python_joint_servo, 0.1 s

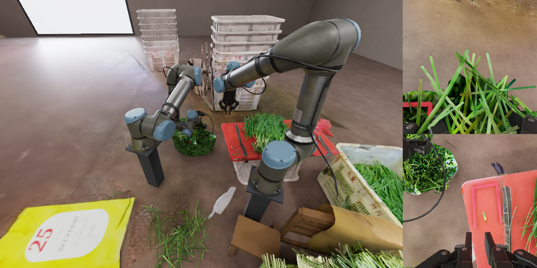R joints -36 -98 -116 -57 91 36, 388 -51 143, 0 -1 -100, 30 -95 1, 20. L joints -91 -160 -119 45 90 0, 569 218 -188, 60 -2 -80, -3 -100 0, 71. Camera -533 -241 745, 70 29 -65, 38 -92 0
right.servo_j([-0.636, -1.714, -2.031, -0.988, 1.593, 0.628])
right.gripper.move(0.020)
left.servo_j([-1.588, -2.799, -2.084, 0.788, 1.579, 0.005])
left.gripper.move(0.071)

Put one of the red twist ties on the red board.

left.servo_j([-1.587, -2.807, -2.080, 0.792, 1.579, 0.006])
left.gripper.move(0.057)
